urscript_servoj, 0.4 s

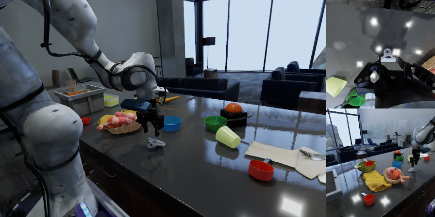R joints 1 -20 -5 -162 -1 144 -6, 364 -18 71, 1 0 -100, -6 100 0, 61. Camera -110 -521 436, 70 62 -34, 64 -76 -7
servoj([0.0259, -0.3420, -0.0861, -2.8249, -0.0209, 2.5060, -0.0980])
rq_move(71)

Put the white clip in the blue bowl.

servoj([0.0310, -0.2713, -0.0831, -2.8212, -0.0191, 2.5593, -0.0845])
